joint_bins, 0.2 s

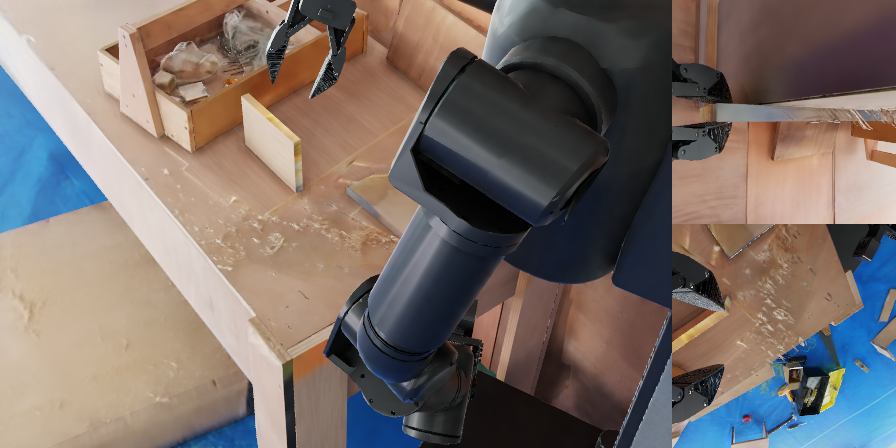R joints -29 -30 16 -90 28 -18 90, 496 -166 222, 14 50 -86, 79 47 40, 60. L joints -21 11 -108 -52 127 -12 -53, 170 -177 9, 31 -95 0, 0 0 100, 16. Camera -168 754 1037, 38 -60 -70, -84 -54 0

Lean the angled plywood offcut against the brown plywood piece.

128 128 128 128 128 128 128 167 121 134 125 118 124 129 134 0
